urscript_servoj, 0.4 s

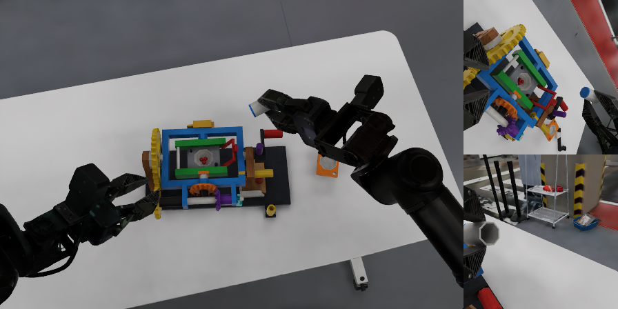R joints 155 -131 -157 -105 -147 12 -45, 576 -171 236, 64 53 -56, -45 -34 -83, 28. L joints -79 69 -86 -128 83 34 6, 447 78 228, 45 -62 -64, -81 -59 0, 27. Camera 149 -28 1099, 36 -7 -93, -18 -98 0
servoj([2.6970, -2.2847, -2.7415, -1.8263, -2.5717, 0.2077, -0.7936]) # right
rq_move(181) # right
servoj([-1.3849, 1.2116, -1.5042, -2.2423, 1.4446, 0.6017, 0.1101]) # left
rq_move(184) # left

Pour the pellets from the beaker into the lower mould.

servoj([2.6558, -2.1885, -2.7053, -1.7430, -2.3489, 0.3911, -0.6324]) # right
rq_move(214) # right
rq_move(180) # left
